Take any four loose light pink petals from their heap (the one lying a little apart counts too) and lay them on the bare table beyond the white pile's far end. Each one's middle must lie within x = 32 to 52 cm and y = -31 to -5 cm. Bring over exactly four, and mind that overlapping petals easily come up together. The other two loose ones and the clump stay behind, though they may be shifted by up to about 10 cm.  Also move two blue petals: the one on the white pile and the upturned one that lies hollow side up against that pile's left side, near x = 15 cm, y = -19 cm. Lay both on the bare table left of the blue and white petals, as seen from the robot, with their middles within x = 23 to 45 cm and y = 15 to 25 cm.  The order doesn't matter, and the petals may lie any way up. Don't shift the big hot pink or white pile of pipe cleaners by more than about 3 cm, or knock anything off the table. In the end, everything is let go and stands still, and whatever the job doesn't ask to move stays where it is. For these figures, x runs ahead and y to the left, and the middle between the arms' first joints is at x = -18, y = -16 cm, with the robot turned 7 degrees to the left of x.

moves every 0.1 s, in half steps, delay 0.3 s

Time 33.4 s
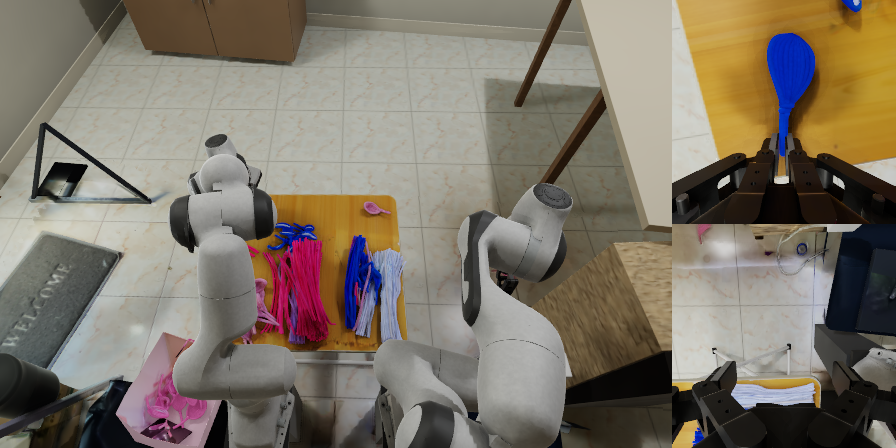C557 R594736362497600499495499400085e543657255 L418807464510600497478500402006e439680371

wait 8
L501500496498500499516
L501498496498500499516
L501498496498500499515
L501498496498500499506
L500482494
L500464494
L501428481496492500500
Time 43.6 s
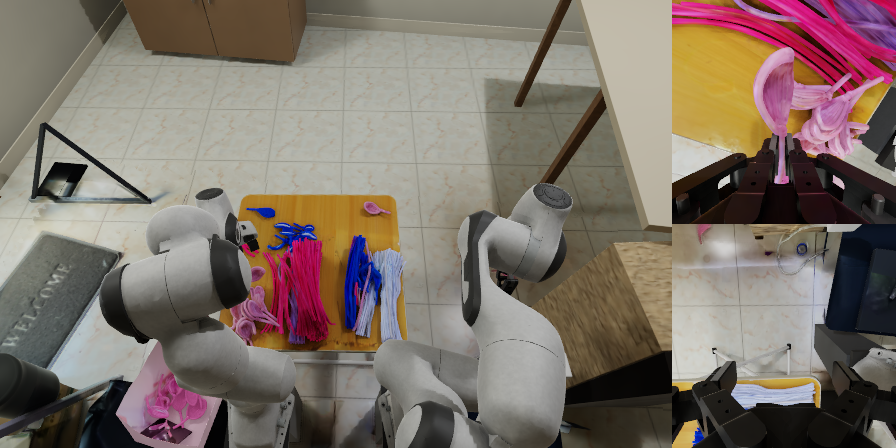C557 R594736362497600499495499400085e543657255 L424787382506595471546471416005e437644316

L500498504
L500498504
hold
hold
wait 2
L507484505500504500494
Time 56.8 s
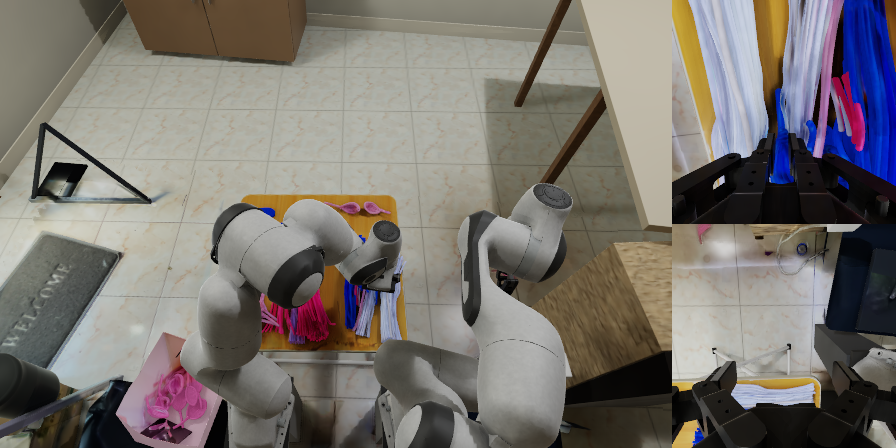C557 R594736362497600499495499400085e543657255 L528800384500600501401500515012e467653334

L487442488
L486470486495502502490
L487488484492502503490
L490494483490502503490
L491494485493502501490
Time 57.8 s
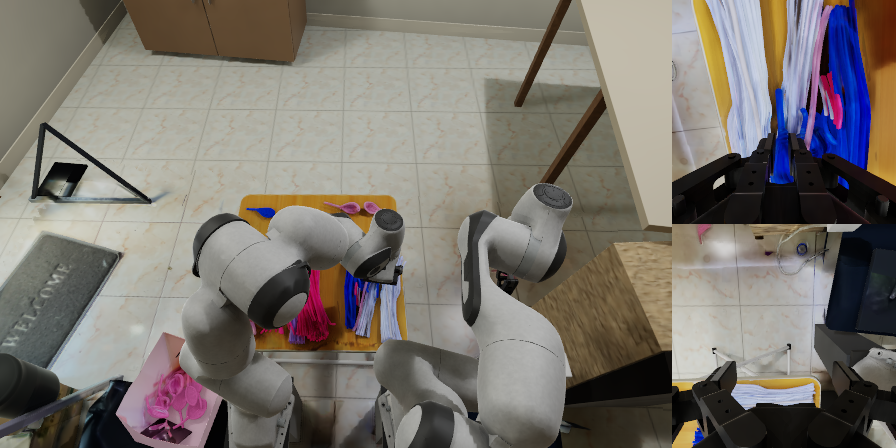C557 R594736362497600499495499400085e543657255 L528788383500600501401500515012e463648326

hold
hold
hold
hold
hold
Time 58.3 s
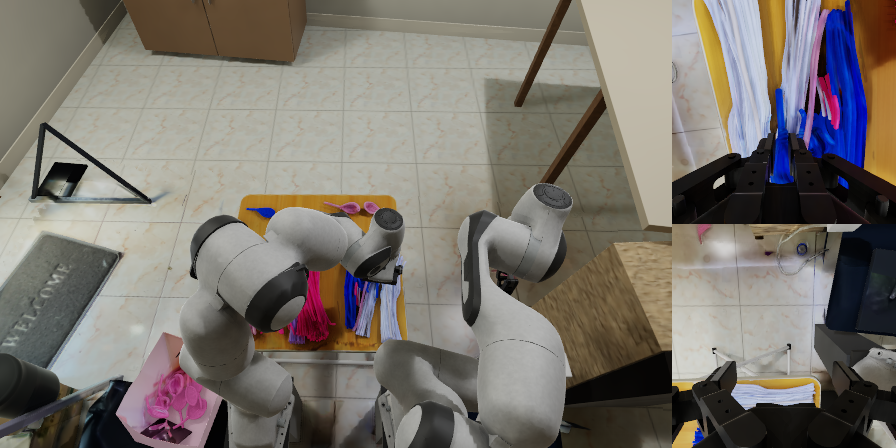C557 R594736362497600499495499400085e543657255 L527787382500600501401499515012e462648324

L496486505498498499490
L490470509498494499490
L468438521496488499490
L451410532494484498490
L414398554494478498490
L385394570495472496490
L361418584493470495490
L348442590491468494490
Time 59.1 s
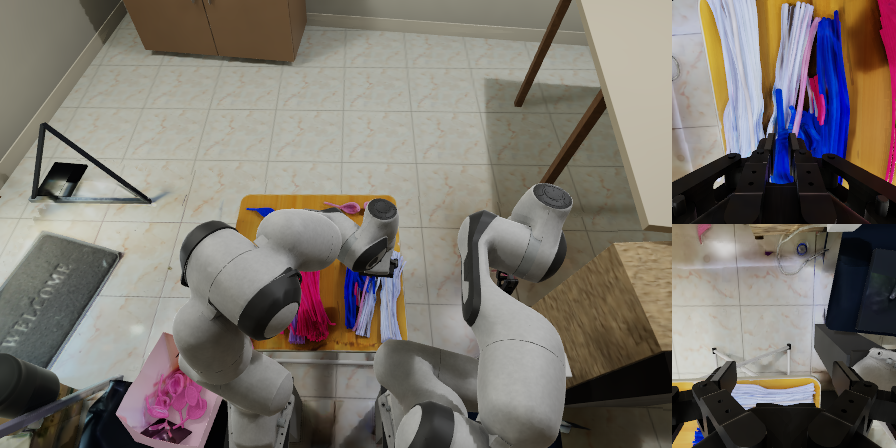C557 R594736362497600499495499400085e543657255 L523780385500600497400501509012e458646320

L342470592489468496490
L344490593489468496490
L348500594489470496490
L351502597489470496490
L353506603487468495490
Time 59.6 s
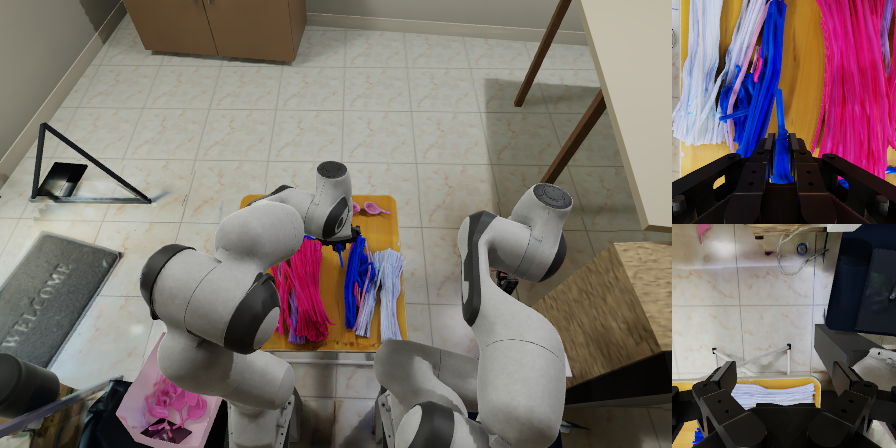C557 R594736362497600499495499400085e543657255 L492766402505600493401504486012e450644313

L353508607487468495490
L351512613486468497490
L349514614486468497490
L350532614486468497490
L350550614486468497490
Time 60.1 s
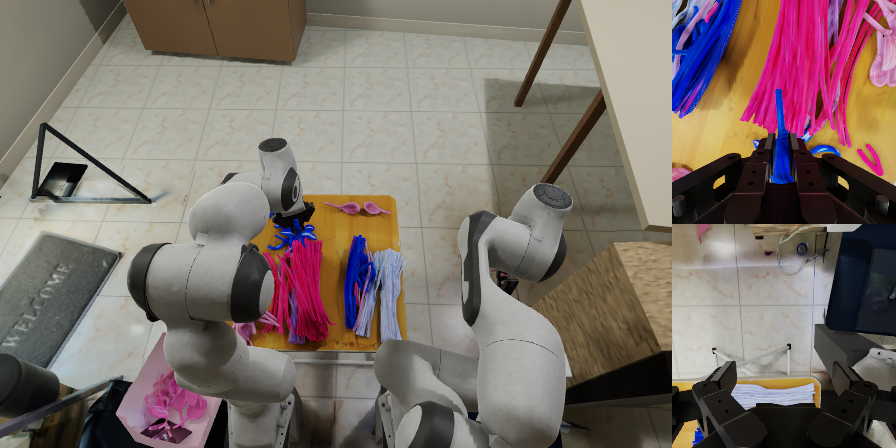C557 R594736362497600499495499400085e543657255 L465765415510599490406506467012e446645320

L368592604486470497490
L381626597484470496490
L416652576484472496490
L440664564486474498490
L464652552489478500490
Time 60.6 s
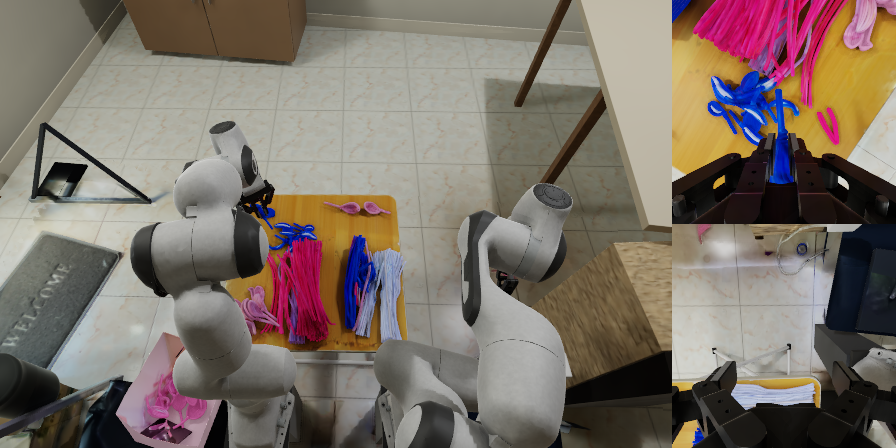C557 R594736362497600499495499400085e543657255 L435772433516598486416506446012e441652339

L475636546495480502490
L482606540499484504490
L483582536500488504490
L485556533502492505490
L485540531502494505490
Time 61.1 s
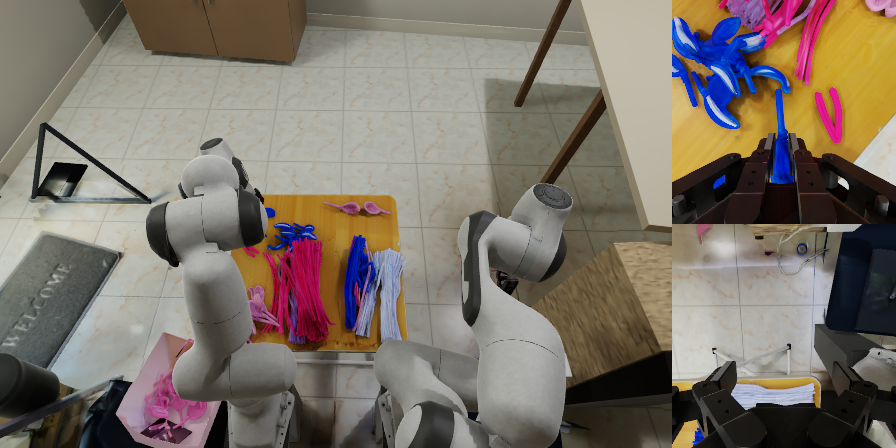C557 R594736362497600499495499400085e543657255 L429797437522596480424504436012e437664357

L489528528502494505490
L490522526502494505490
L490520524502494505490
L488518523502496505490
L489520522502496505490
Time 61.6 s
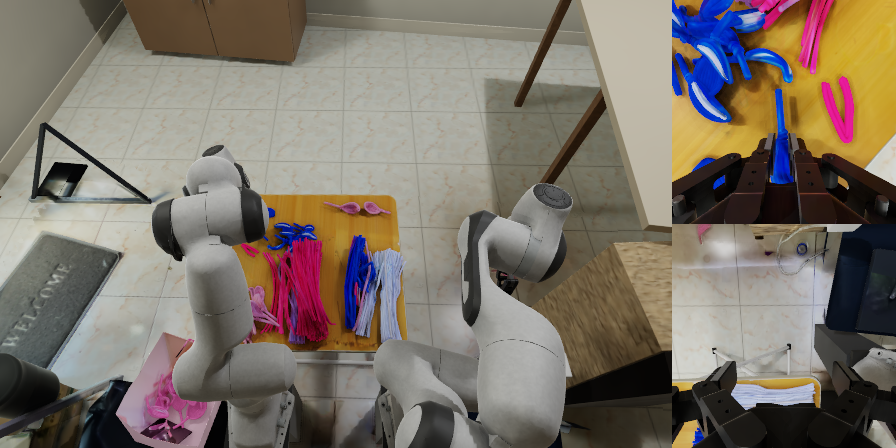C557 R594736362497600499495499400085e543657255 L428802438522595480425504434012e437668361

L489520522502496505490
L491518518502496505490
L493514512
L495508507
L497502503
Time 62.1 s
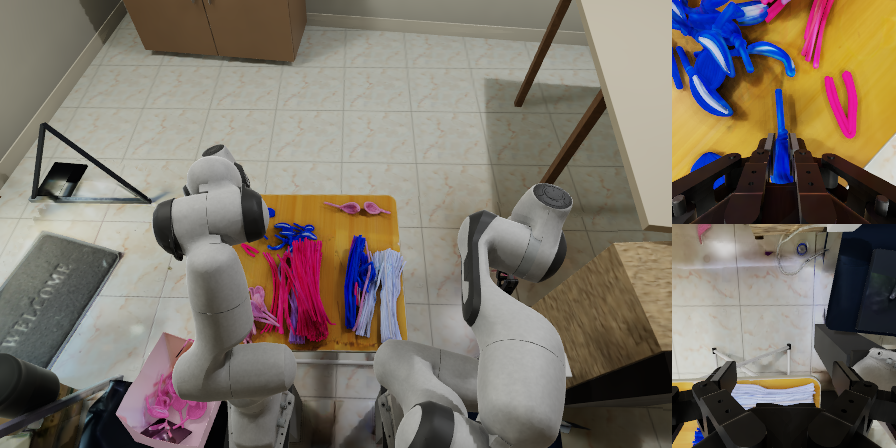C557 R594736362497600499495499400085e543657255 L428803440522596481425504434012e437669362

hold
L498496499
L499496497
L498496495
L498496495
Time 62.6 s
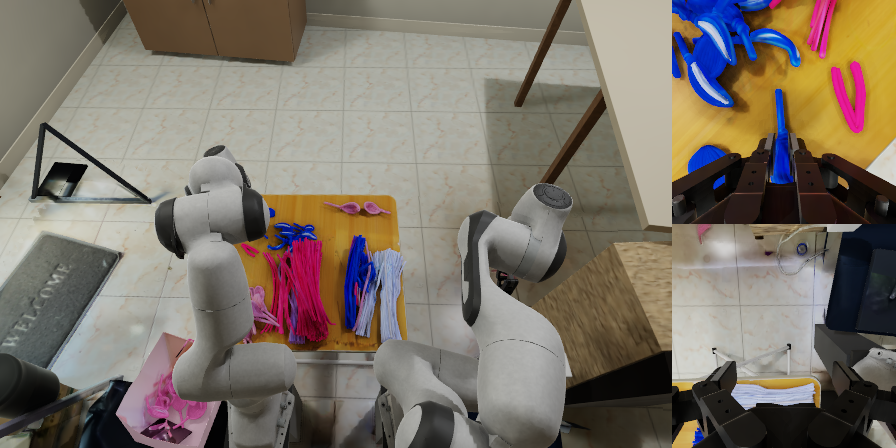C557 R594736362497600499495499400085e543657255 L427805442521596482426504433012e437670364

L500496496
L500496496
L500496496
L501496496
L501496496
L501496496
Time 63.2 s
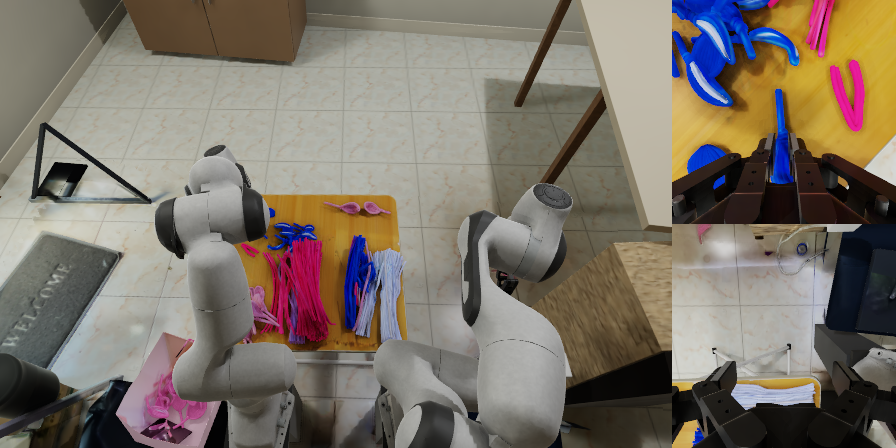C557 R594736362497600499495499400085e543657255 L427805442520596482426503433012e437670363

L501496496
L500498496
L500498494
L500500494
L500500494
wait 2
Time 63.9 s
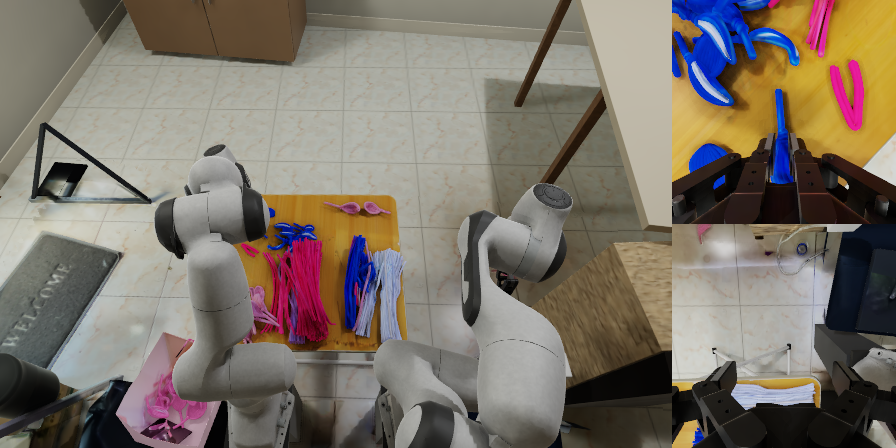C557 R594736362497600499495499400085e543657255 L427804441520596482426503433012e437670363

hold
hold
hold
L499500502500500500535
L499500502500500500535
L499500502500500500533
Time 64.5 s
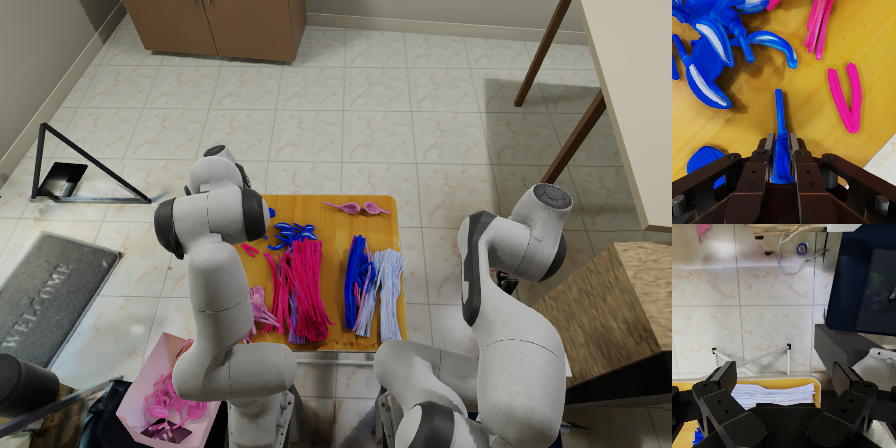C557 R594736362497600499495499400085e543657255 L427804441520596482426503433012e437670363

L501500503500500500524
L502484501500500500515
L501468498500500500507
L503434486497498503500
L507406471493496506500
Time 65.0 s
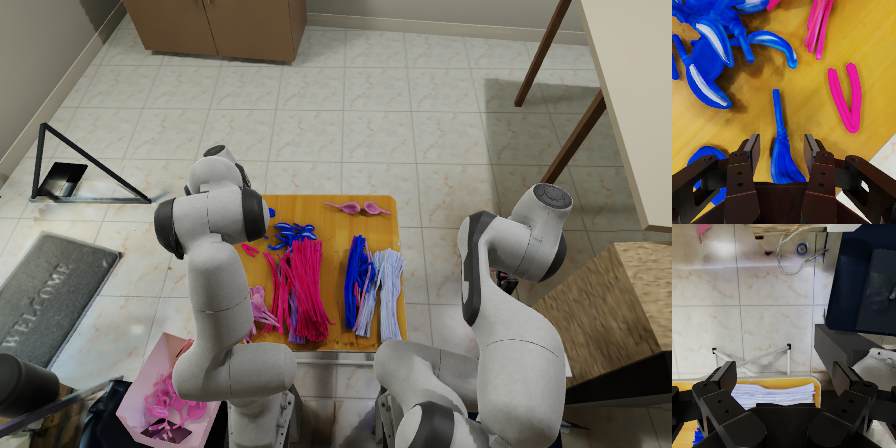C557 R594736362497600499495499400085e543657255 L427804441520596482426503433043e437669362

L518388429487494510500
L527382395484492513500
L539404356483492517500
L544428332482490519500
L546458316480490518500
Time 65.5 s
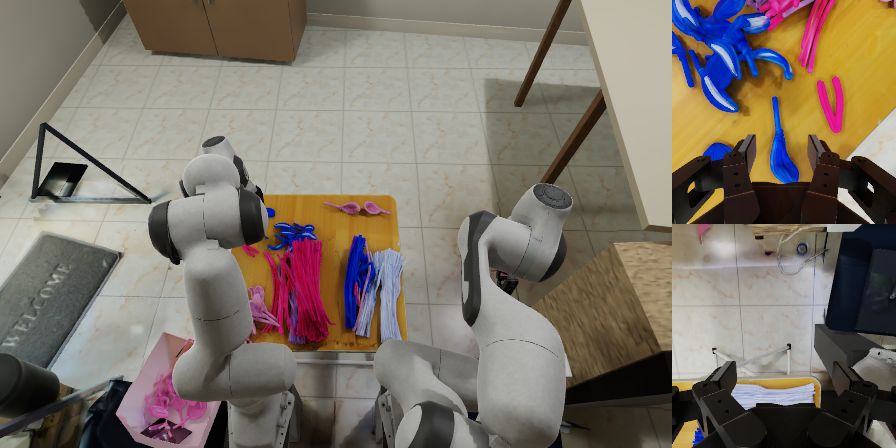C557 R594736362497600499495499400085e543657255 L428790437516596479427497431047e438662354

L547478308480490518500
L545490307482490519500
L544494311482490519500
L544500315484490519500
L545504320484490519500
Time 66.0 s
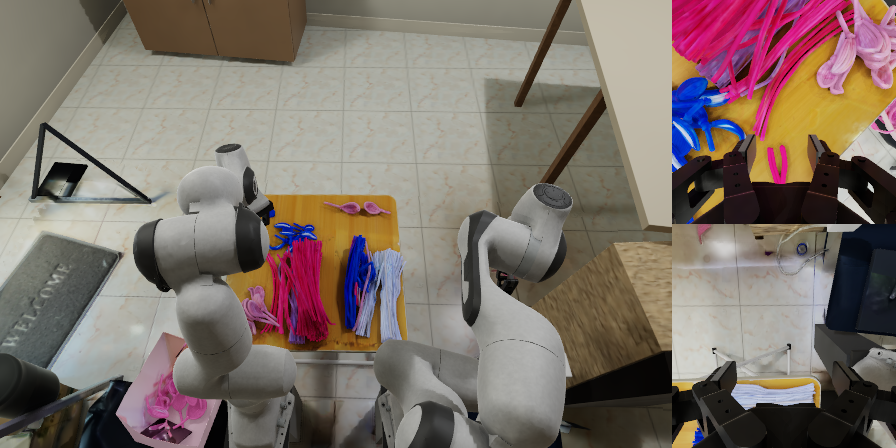C557 R594736362497600499495499400085e543657255 L435782410506595469432482429047e442650336

L541512340487492516500
L536518362488492514500
L527522396491494511500
L522524425494494509500
L514522454498496506500
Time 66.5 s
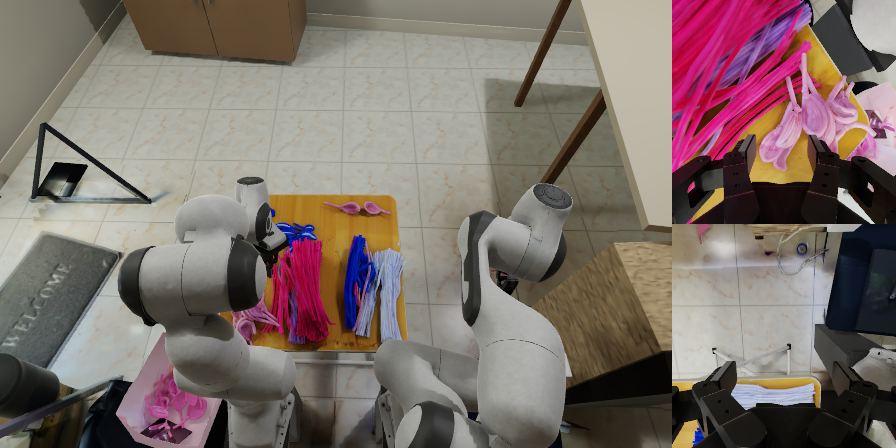C557 R594736362497600499495499400085e543657255 L443784376496590458439464429047e443644319

L512518475
L508512490
L507506499
L507504503
L507502505
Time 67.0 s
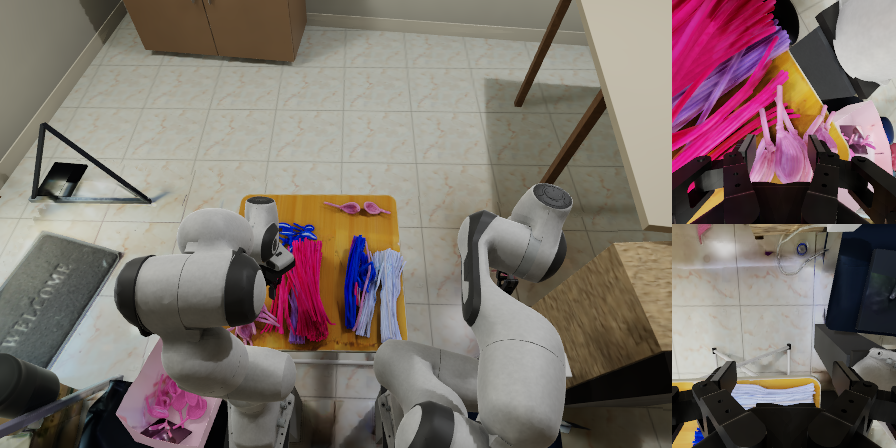C557 R594736362497600499495499400085e543657255 L445788365493588454443459429047e443644314

L507502505
L507502505
L506502502
L504502501
hold
hold
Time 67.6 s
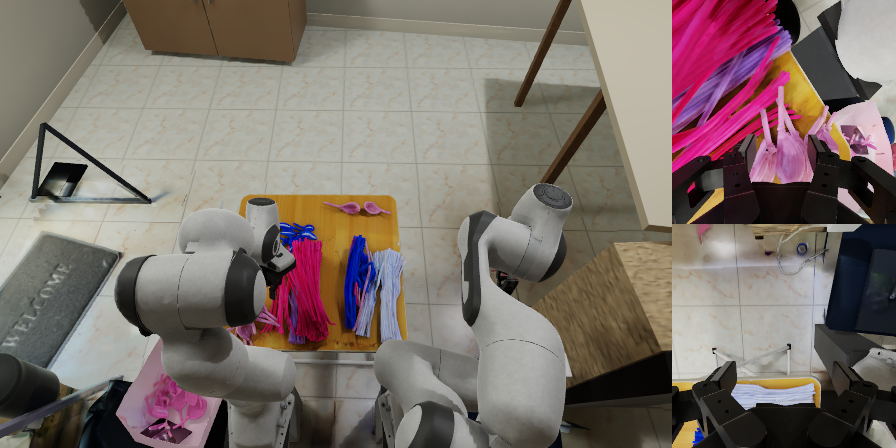C557 R594736362497600499495499400085e543657255 L445788365493589455443459429047e443644314

hold
hold
hold
hold
hold
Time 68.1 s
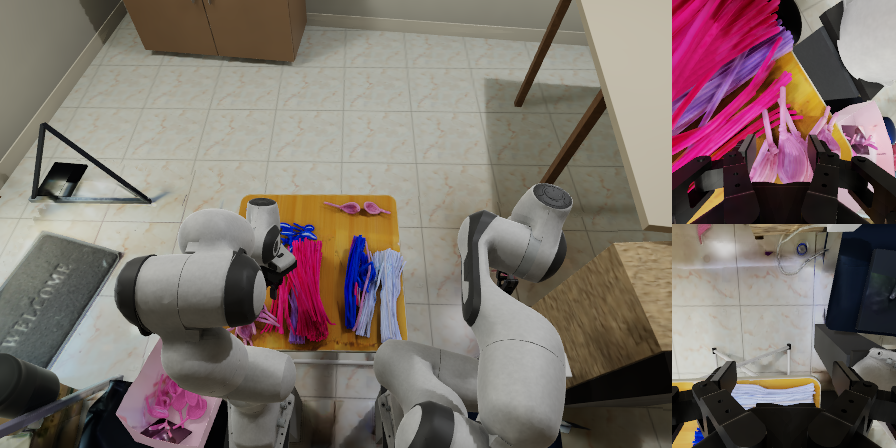C557 R594736362497600499495499400085e543657255 L445788365493589455443460429047e443644314

L503516488500502500470
L504532478500504500470
L502550468500506500474
L500562463497506501483
L497558471497506501492
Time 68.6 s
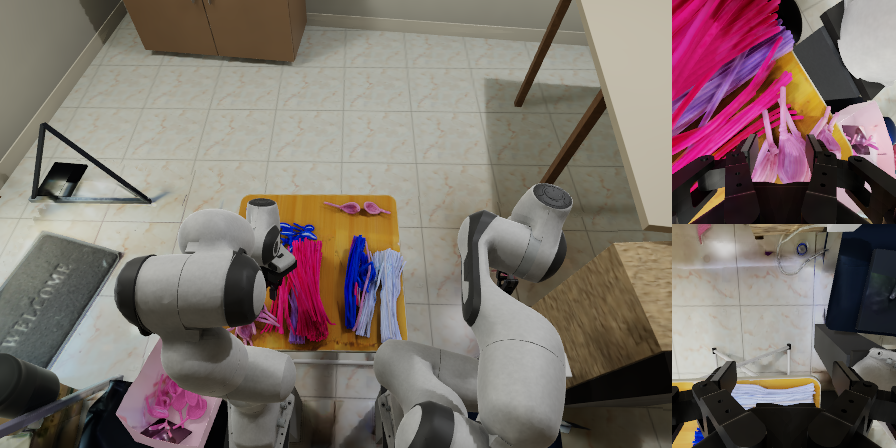C557 R594736362497600499495499400085e543657255 L446789365493589455443460429039e443644315

L494550478496504500500
L494536489
L495524496
L496516500
L495510502
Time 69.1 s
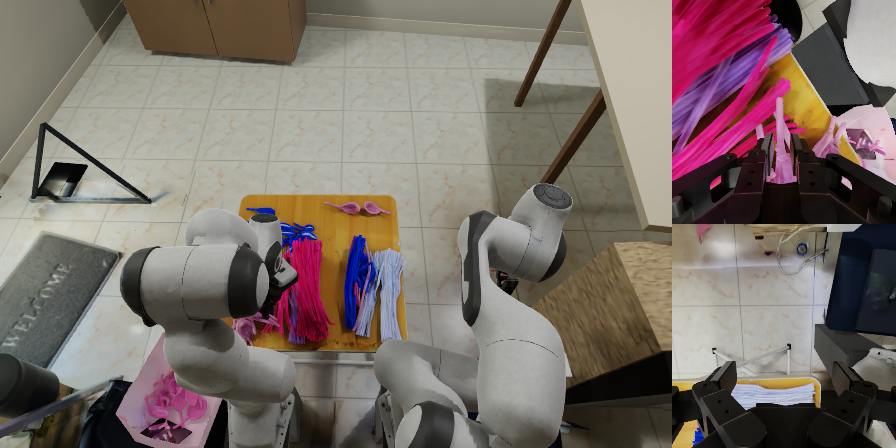C557 R594736362497600499495499400085e543657255 L446798359493589456442460429017e444644319

L497508503
L497508503
L497508503
L497508503
L497506503
L496504505
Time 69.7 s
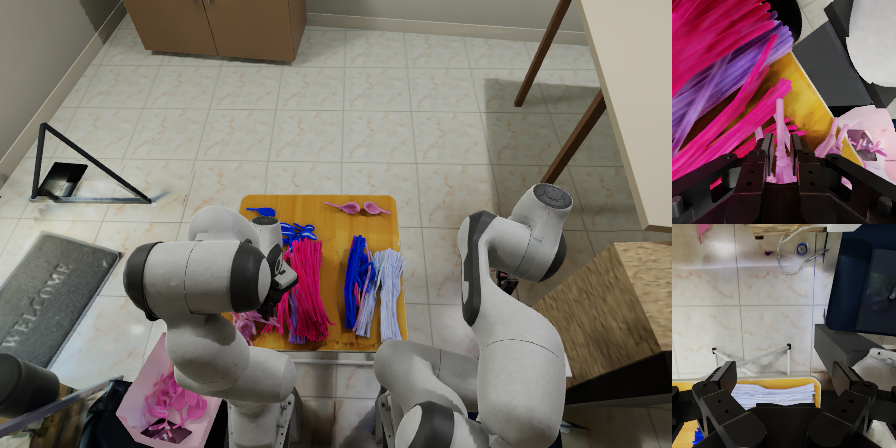C557 R594736362497600499495499400085e543657255 L446799358493589456442460429016e444645321

L498500506
L498498506
L499498504
hold
hold
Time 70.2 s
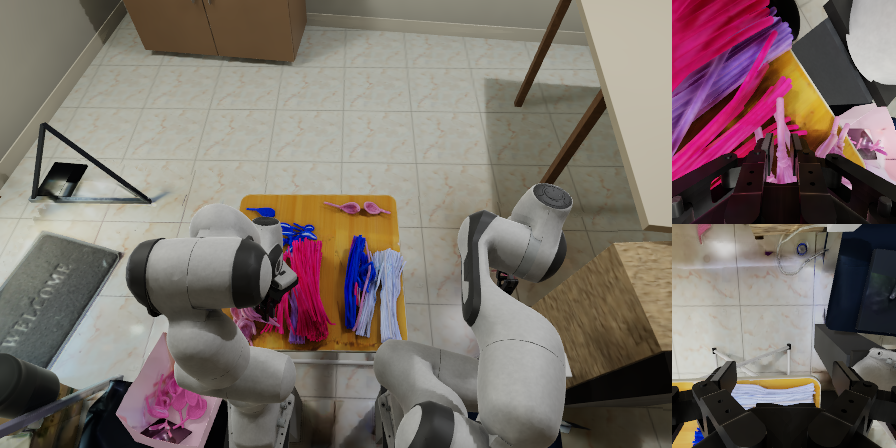C557 R594736362497600499495499400085e543657255 L446800359492589455441459430016e445645323

hold
hold
hold
hold
hold
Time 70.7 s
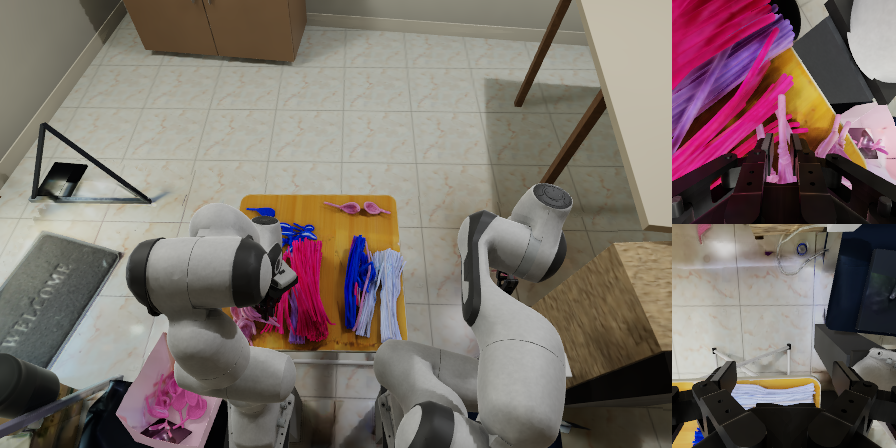C557 R594736362497600499495499400085e543657255 L445800359492589455441460430016e445645323

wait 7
L501498498499500502483
L501498498500500500483
L501498498500500500487
L500498500502500501494
L500498500502500501495
L500498500502500501495
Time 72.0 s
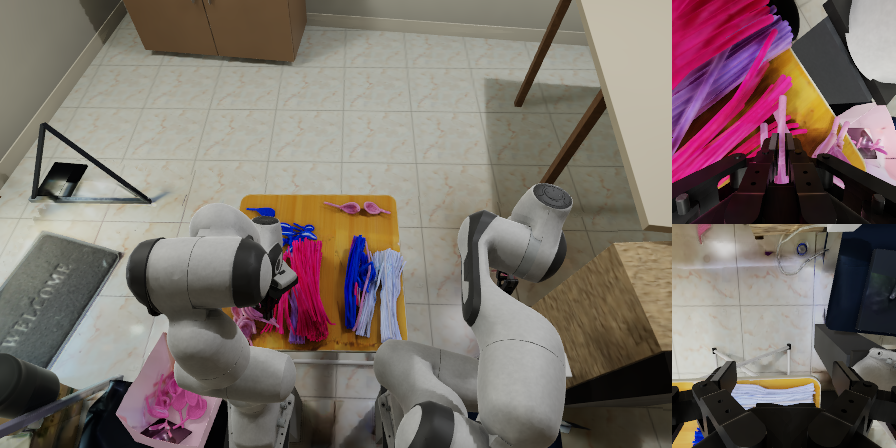C557 R594736362497600499495499400085e543657255 L445800359492589455440459431005e445645323

L501492503
L501486503
L501464509
L501444513
L503426520
L503416525
L503436519
